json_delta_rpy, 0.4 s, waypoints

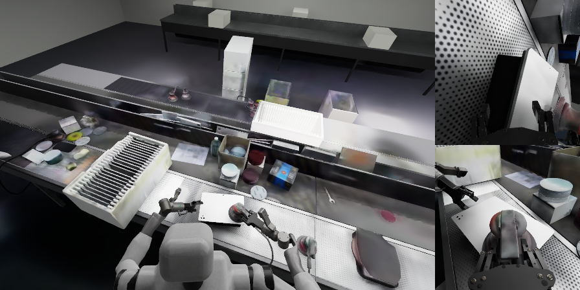R 373 -261 180, 69 67 -27, 69 -72 0, 39. L 466 24 90, 32 -69 -64, 26 -59 77, 72. Camera -123 -56 1286, 70 -4 -72, -2 -100 3

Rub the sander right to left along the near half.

{"right": {"position": {"x": 0.8, "y": -0.3, "z": 1.3}, "rotation": {"roll": 0.1, "pitch": -0.3, "yaw": 0.0}, "grip": 0.00}, "left": {"position": {"x": 0.2, "y": 0.0, "z": 0.2}, "rotation": {"roll": 0.1, "pitch": 0.0, "yaw": 0.0}}}
